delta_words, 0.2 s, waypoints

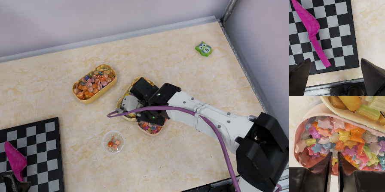R 52 702 180, -18 98 3, 20 1 98, 9. L -350 544 -39, -5 78 62, 100 -1 8, 85. Camera 740, 1 93 37, 100 -1 0

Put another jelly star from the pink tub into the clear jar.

R left 2 up 44 tipaway 0 open 17 L right 0 tipleft 1 open 1
